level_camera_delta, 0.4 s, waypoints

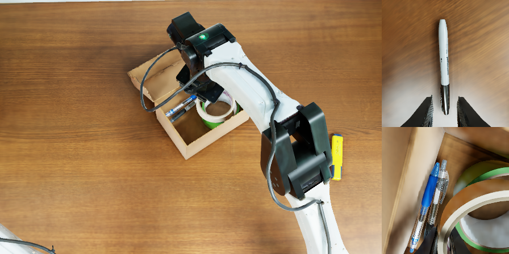R 34 837 406, -1 99 11, 81 8 -59, 9. L -535 827 299, 5 99 13, 84 2 -54, 20. Camera 916, 1 93 36, 100 -1 0

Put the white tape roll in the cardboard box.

R513504500499501497491 L495504505503501497499
